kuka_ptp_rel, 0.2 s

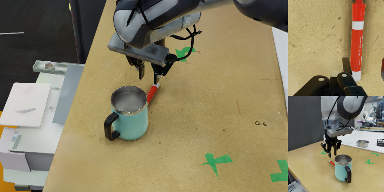R joints 3 43 26 -100 -25 138 57, 593 290 85, 0 1 -100, 30 95 0, 38. Camera -189 199 860, 67 9 -73, 13 -99 0

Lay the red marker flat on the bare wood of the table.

PTP_REL {A1 0.12, A2 0.31, A3 -0.13, A4 0.04, A5 -0.21, A6 0.30, A7 0.15}
GRIP(38.0)
